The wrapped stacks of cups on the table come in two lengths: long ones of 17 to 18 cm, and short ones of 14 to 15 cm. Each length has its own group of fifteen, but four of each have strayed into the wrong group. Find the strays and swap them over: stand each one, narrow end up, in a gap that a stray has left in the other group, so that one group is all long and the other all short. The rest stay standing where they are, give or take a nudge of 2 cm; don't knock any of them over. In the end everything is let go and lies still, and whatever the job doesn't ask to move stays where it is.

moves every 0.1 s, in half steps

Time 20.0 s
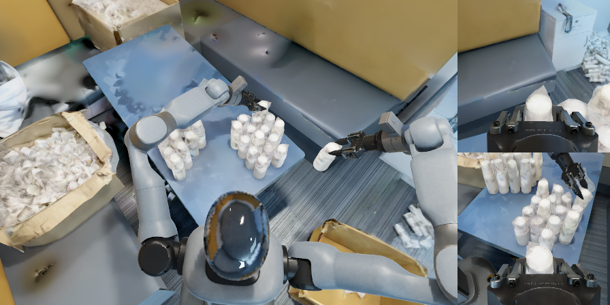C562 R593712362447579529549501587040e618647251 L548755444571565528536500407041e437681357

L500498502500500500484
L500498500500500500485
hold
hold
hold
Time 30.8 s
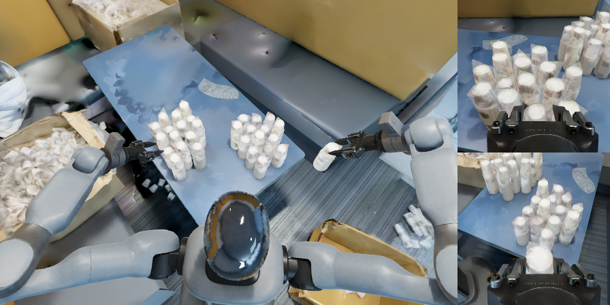C562 R593712362447579530549501587040e618647251 L435743382551568554573500432047e383660258

L498496500
hold
hold
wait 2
L505522507500498500500
L512544514
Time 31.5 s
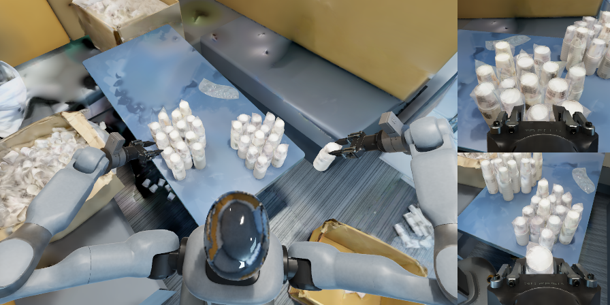C562 R593712362447579530549501587040e618647251 L435745384549567555574501433047e382660259

L520558513
L518554513
L513534508
L511530506
L511530510
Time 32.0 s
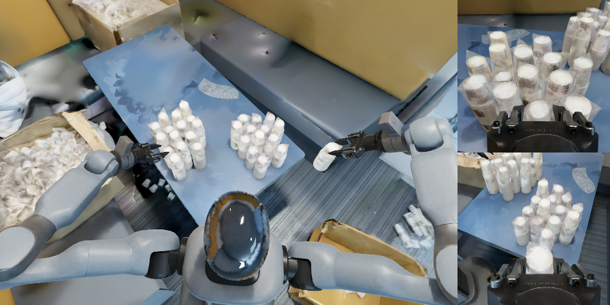C562 R593712362447579530549501587040e618647251 L438755386550567555574500433047e378665266

L511532508
L509522505
L505518505
L505516505
L503516505
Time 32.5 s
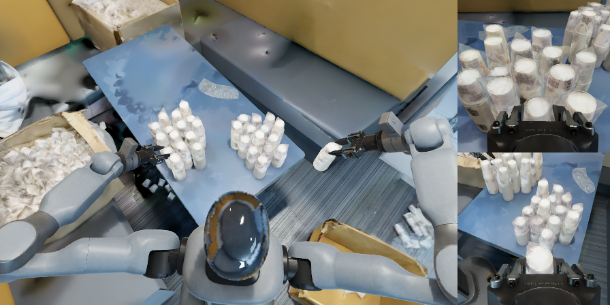C562 R593712362447579530549501587040e618647251 L440760387550568554574500432047e376669270

L503514505
L503512505
L503512505
L501510504
L502506502500500502478
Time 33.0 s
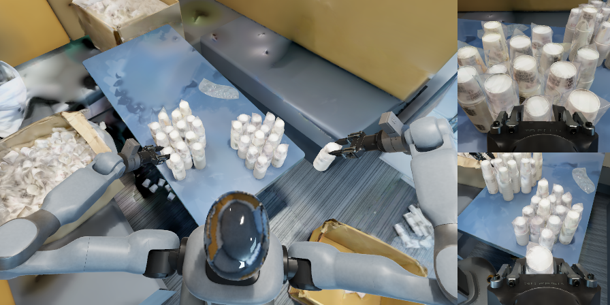C562 R593712362447579530549501587040e618647251 L441763388550568554574500432044e374671272

L500504502500500502478
L500504500500500500484
L500502498500500500486
L500502498500500500487
L500502498498500500487
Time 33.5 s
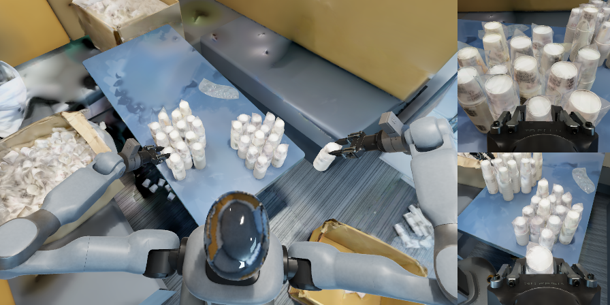C562 R593712362447579530549501587040e618647251 L441763389550568555574500432039e375670272

hold
hold
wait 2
L500468500
L500434500
L499396506
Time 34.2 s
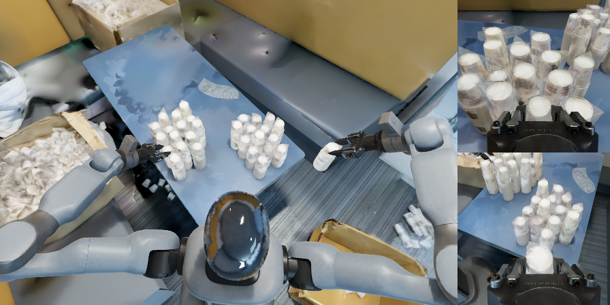C562 R593712362447579530549501587040e618647251 L441755388550569553574498432039e377667269

L499386506
L497380508
L497380508
L497384508
L497388506e550440475
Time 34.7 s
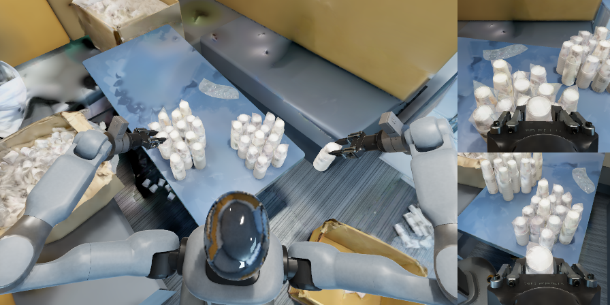C562 R593712362447579530549501587040e618647251 L442727388550568553574498432039e383659262

L495432505e540452485
L493476507
hold
hold
hold
L511472506
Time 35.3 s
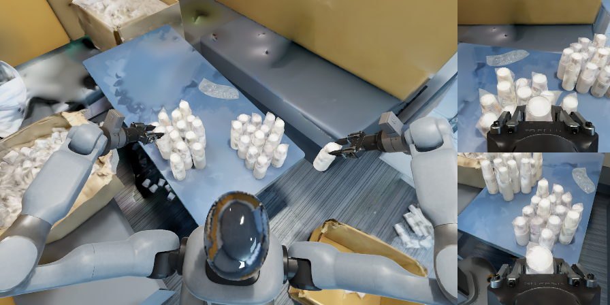C562 R593712362447579530549501587040e618647251 L441721388550568554574499433039e388652261

L523448511502502500490
L537450523502504500490e539452524
L551468529502506500490e545444538
L556488532500506502490
L560496532500506502490
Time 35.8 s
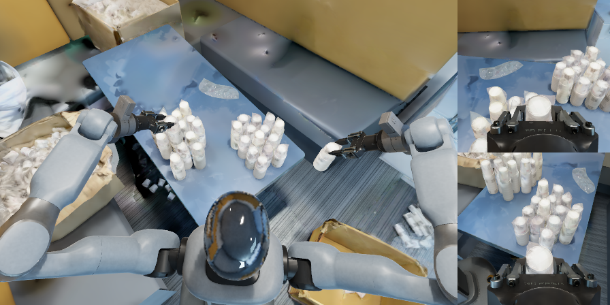C562 R593712362447579530549501587040e618647251 L453712394552568552571500429039e395644269

L560498532500506502490
L562498533500506500490e537468552
L560498534502506500490e541468552
L560502534502506502490
L562500535500506500490
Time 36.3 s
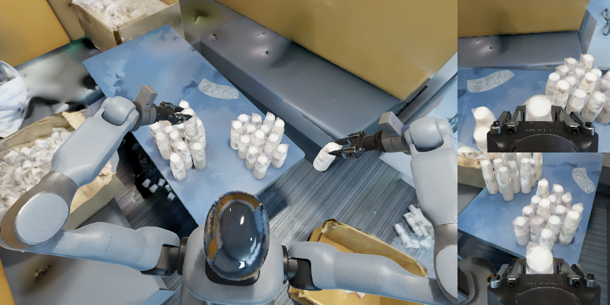C562 R593712362447579530549501587040e618647251 L469712403555568549567500426039e402638282

L562500535500506500490
L560498534500506502490
L562498535500506502490
L562498535502506500490
L560500534502506500490
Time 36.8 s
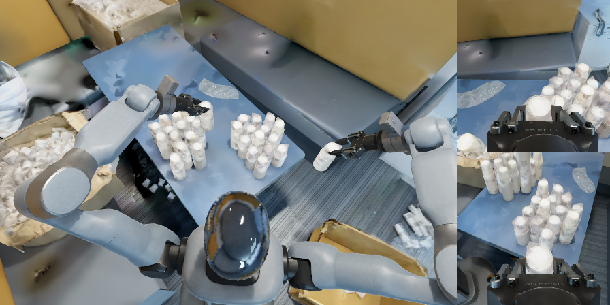C562 R593712362447579530549501587040e618647251 L485713411557568546563500422039e411635295

L562498535500506500490
L564496537502506500490
L562498537502506500490
L562498535500506500490
L564496535500506500490
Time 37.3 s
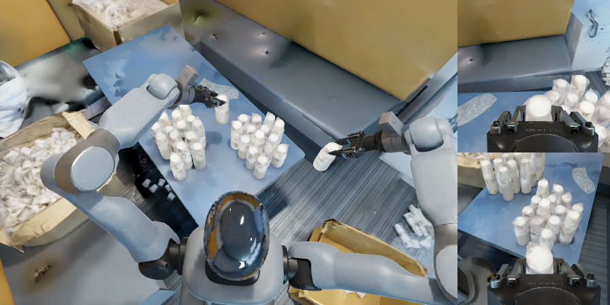C562 R593712362447579530549501587040e618647251 L501713419560568543558500419039e420634308

L564496535502506500490
L562498535502506500490
L564498535500506500490
L564496535500506500490e531518551
L564496537502506500490e527522550
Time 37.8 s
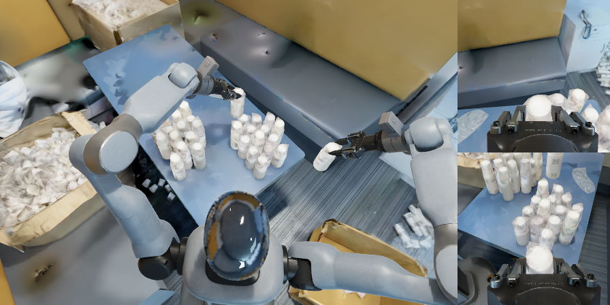C562 R593712362447579530549501587040e618647251 L517713427562568539554500416039e431637320

L562496537502506500490
L564498535502506500490
L564496535502506498490
L564496535500506498490
L564500535500506500490e533536551
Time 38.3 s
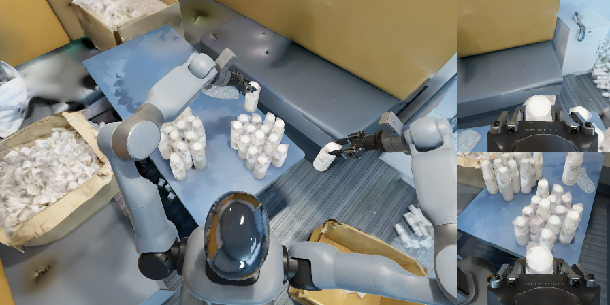C562 R593712362447579530549501587040e618647251 L533713435564568536549500413039e441642331

L564502537e531540551
L560514536500504498490
L558526532502506500490
L543542526
L532550518502504500490e507542537
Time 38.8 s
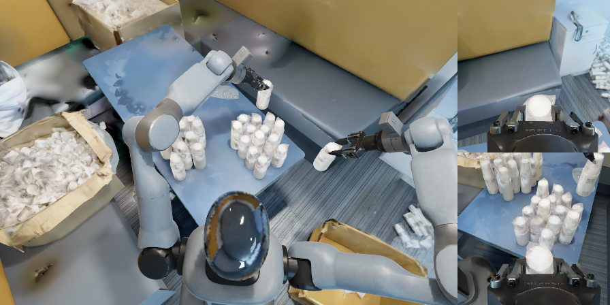C562 R593712362447579530549501587040e618647251 L546720443565568534545501411039e449652342

L517560510e489542535
L507566505
L504568499
L503572496
L501574496e478542525
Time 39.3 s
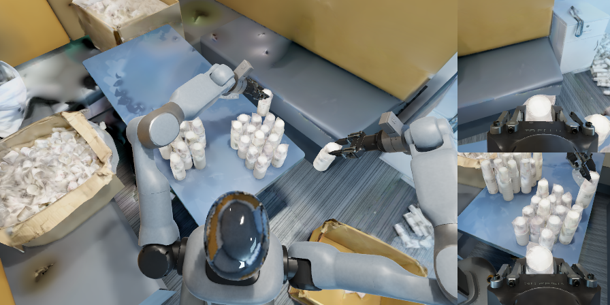C562 R593712362447579530549501587040e618647251 L548737444565568534545502410039e448660348

L498574498e474548529
L503572496
L505564495
L501542496
L500536498e484532514
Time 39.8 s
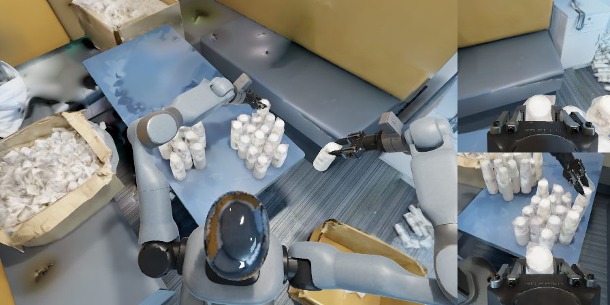C562 R593712362447579530549501587039e618647251 L548752444565568533544501410039e445669353

L500532502e480536515
L500536498
L502526498
L502514500
L500514500e489520507
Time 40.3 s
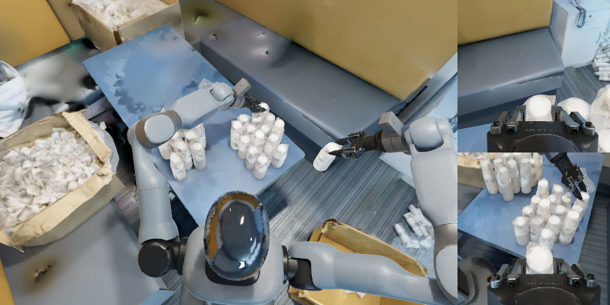C562 R593712362447579530549501587039e618647251 L548758444565568533544501410039e442674355

L502512500e487524508
L500514500
L502510498
L500510500
L500510500
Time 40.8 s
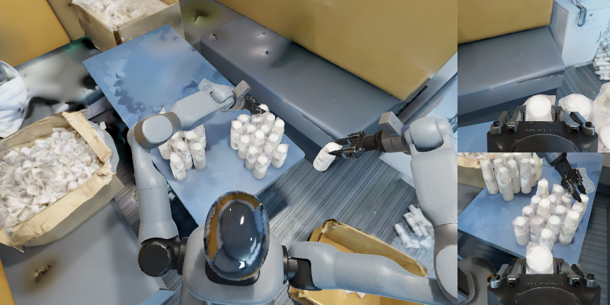C562 R593712362447579530549501587039e618647251 L548761444566568533545501410039e441678357

L500510500
L500506500e491516505
Le492514503
L500502500498500498514
L500502500500500500509
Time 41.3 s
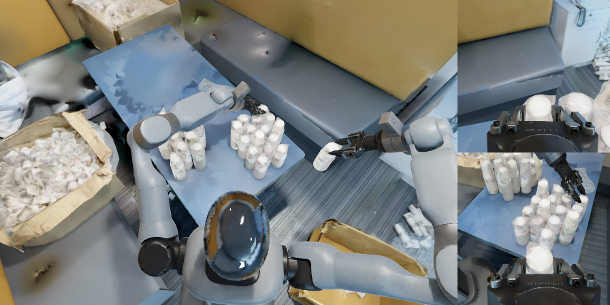C562 R593712362447579530549501587039e618647251 L548763444566568533544500410043e439680357

L500502502500500500506
L500498502
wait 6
L491476495
L481452489
L475434489
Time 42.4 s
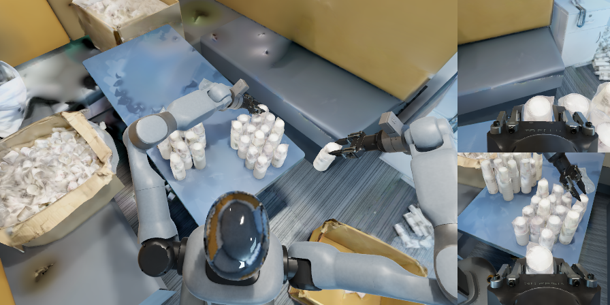C562 R593712362447579530549501587039e618647251 L545757443566568533545501410047e437676355

L478434487
L480440481500502502500
L479442477499504504500
L483458459497508506500
L485474445497510508500
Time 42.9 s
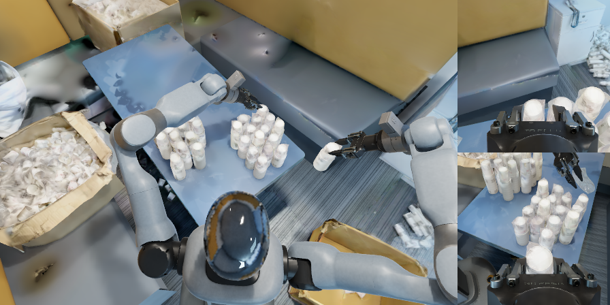C562 R593712362447579530549501587039e618647251 L540743436565570530541501409047e431667350

L491490434497512510500
L493496430497512510500
L493500430497512510500e500458472
L493502430497512510500e504456470
L495502431497512510500
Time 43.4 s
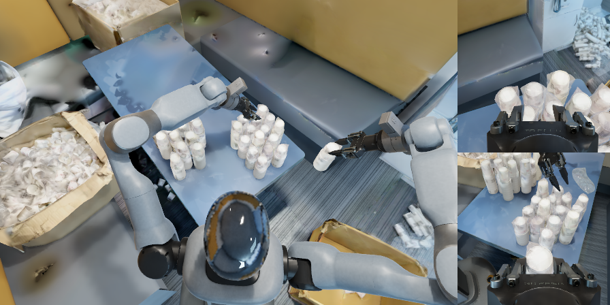C562 R593712362447579530549501587039e618647251 L538742420561576521531501405047e430658343

L497502431497512510500
L498502457497508506500
L497500465497506504500e511472481
L495502465497506506500e515468478
L497500463499506506500
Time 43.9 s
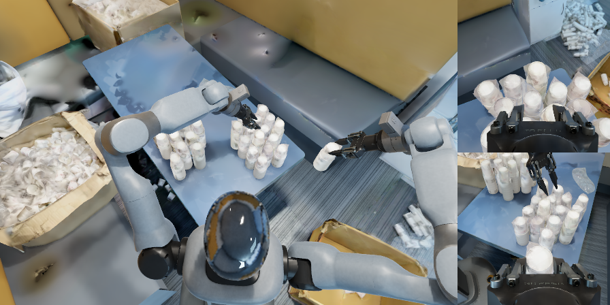C562 R593712362447579530549501587039e618647251 L537743409558580515524501403047e431652339

L498500471499504504500
L497502475499504504500
L496500481e512480486
L498500484498502502500e514480486
L498502484
